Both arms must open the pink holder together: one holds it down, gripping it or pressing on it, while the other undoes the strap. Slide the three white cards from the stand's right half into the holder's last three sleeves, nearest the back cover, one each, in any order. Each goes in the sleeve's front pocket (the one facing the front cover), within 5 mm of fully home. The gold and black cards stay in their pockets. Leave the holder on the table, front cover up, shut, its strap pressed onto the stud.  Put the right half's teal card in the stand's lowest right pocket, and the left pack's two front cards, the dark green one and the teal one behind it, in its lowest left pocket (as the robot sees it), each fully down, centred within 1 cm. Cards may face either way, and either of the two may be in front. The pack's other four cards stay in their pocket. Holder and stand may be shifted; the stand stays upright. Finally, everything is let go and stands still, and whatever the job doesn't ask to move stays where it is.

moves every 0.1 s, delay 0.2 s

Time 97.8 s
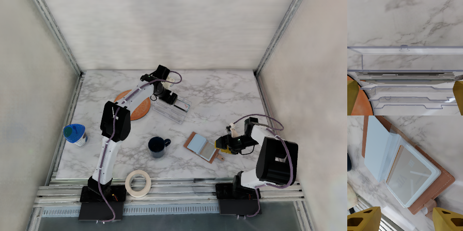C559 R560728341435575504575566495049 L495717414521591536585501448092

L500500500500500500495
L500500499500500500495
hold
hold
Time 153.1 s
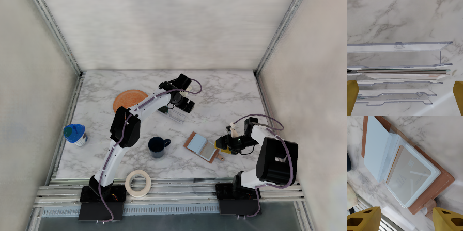C559 R560728341435576504575565494049 L516716401522591536585500447092

L500503499
L500503499
L500503499
L500503499
L500503499
L499503499
L499503499
L499502499
L500502499
L500502499
L499502499
L499502499
L499502499
L499502499
L499502499
L500503500
L501504502
L502504503
L503505504
L503504504
L503505504
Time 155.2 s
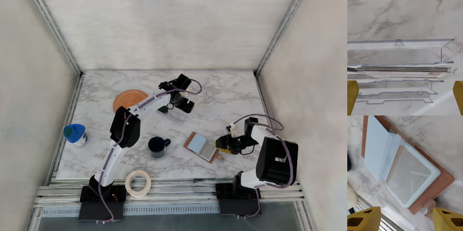C559 R560728341435576504575565494049 L516716401522591535585500447092

L502507503
L502507503
L502507503
L502507503
L501506502
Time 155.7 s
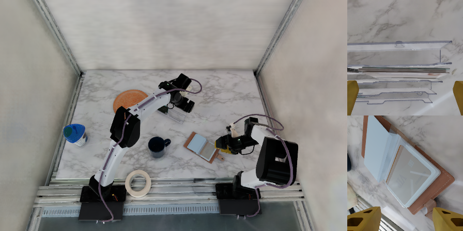C559 R560728341435576504575565494049 L516715401522591536585500447092

L501504501
hold
hold
hold
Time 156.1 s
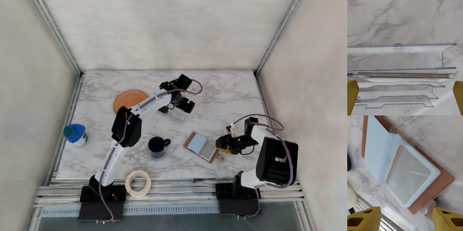C559 R560728341435576504575565494049 L517717402522591535585500447092

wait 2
L500500500500500500495
L500500500500500500495
L500500500500500500495
L500500500500500500495
L500500500500500500495
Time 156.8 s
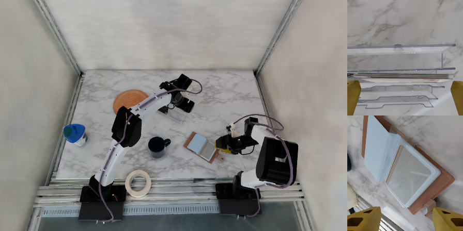C559 R560728341435576504575565494049 L517717402522591535585500447087

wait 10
L500498500
L500496501
L501495501
L500495501501500500500
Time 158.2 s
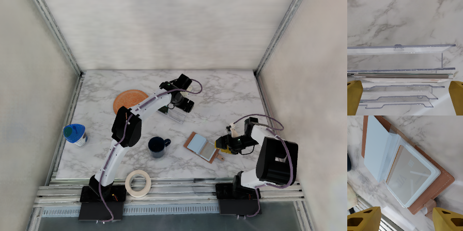C559 R560728341435576504575565494049 L517717402522591535585500447084

L499498500502500499500
L499499499503500499500
L499498498504500498500
L500492500506500496500
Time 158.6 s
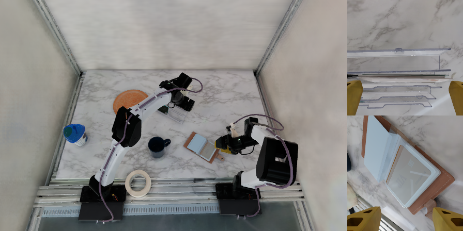C559 R560728341435576504575565494049 L517717402522591535585500447084

L500489500506500496500
L500489501504500497500
L500489500504500498500
L500489501503500498500
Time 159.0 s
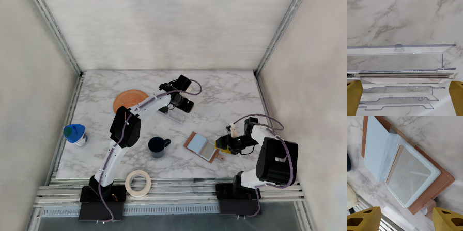C559 R560728341435576504575565494049 L517717402523590537585500447084

L500489500503500498500
L499489501503500498500
L500490501503500498500
L500490501
